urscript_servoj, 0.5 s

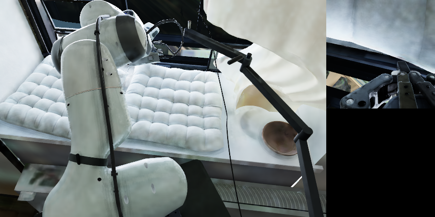R joints -4 58 -23 -84 -3 157 12, 718 -334 53, 19 -39 -90, 45 85 -27, 0. Camera -186 -10 849, 59 -24 -77, -38 -93 0
servoj([-0.0667, 1.0042, -0.4054, -1.4650, -0.0480, 2.7429, 0.2107])
rq_move(254)

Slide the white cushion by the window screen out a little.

servoj([0.0599, 0.8893, -0.4619, -1.7202, -0.0534, 2.8151, 0.2796])
rq_move(255)
